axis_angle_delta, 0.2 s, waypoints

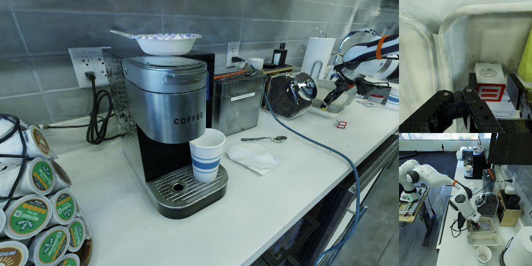R 743 -439 29, 37 2 -93, -7 100 0, 38. Camera 334 633 387, 72 -50 -49, -56 -83 1

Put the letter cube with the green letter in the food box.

position: -1.0 0.1 2.4; rotation: 0.65 0.01 -0.76 0.4
